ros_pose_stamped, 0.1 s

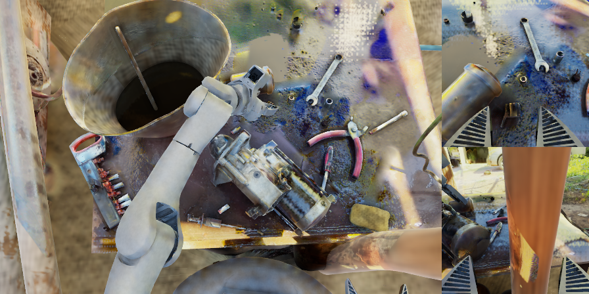R 288 -251 143, 94 2 -35, 1 -100 -3, 119. L 765 40 98, 42 -40 -82, -63 -77 5, 64. Camera 257 89 1132, 32 6 -94, 11 -99 -2
right_pose: {position: {x: 0.2884, y: -0.2507, z: 0.1427}, orientation: {x: -0.822, y: 0.003, z: -0.569, w: 0.013}}
right_gripper: {position: 0.1189}
left_pose: {position: {x: 0.7654, y: 0.0395, z: 0.0979}, orientation: {x: 0.901, y: -0.312, z: 0.275, w: 0.124}}
left_gripper: {position: 0.0638}

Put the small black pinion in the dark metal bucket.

left_pose: {position: {x: 0.7662, y: 0.0367, z: 0.0792}, orientation: {x: 0.897, y: -0.319, z: 0.279, w: 0.125}}
left_gripper: {position: 0.0656}
